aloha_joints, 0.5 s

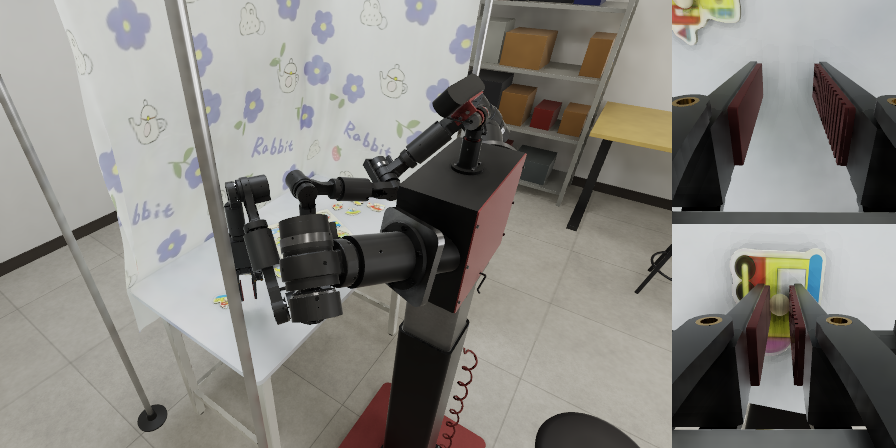R joints -34 111 67 -62 18 105 47, 320 83 22, 0 0 -100, 25 -97 0, 11. L joints 35 114 -98 -86 9 131 10, 435 240 62, 1 -1 -100, -64 -77 0, 31. Camera -304 806 931, 49 -67 -56, -81 -59 0
[0.608, 1.986, -1.717, -1.502, 0.158, 2.284, 0.169, 0.37, -0.598, 1.942, 1.171, -1.081, 0.312, 1.838, 0.815, 0.13]

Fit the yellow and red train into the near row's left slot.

[0.608, 1.986, -1.717, -1.502, 0.158, 2.284, 0.169, 0.38, -0.567, 1.936, 1.180, -1.125, 0.320, 1.869, 0.827, 0.00]
